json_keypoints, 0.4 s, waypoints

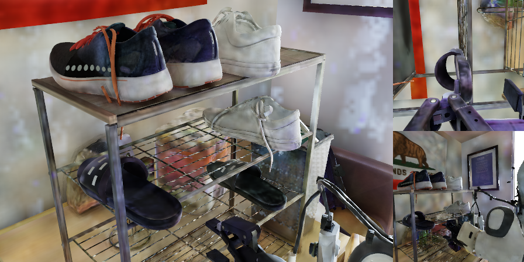R 461 348 418, 99 -13 -6, -6 2 -100, 58. Camera 109 722 837, 66 -63 -40, -69 -72 0
{"arm": {"points": [342.6, 363.5, 425.1, 463.6, 347.1, 456.9, 459.1, 348.7, 379.1]}}

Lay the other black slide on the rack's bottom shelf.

{"arm": {"points": [350.3, 398.8, 445.0, 470.6, 381.4, 479.1, 467.5, 382.6, 400.8]}}
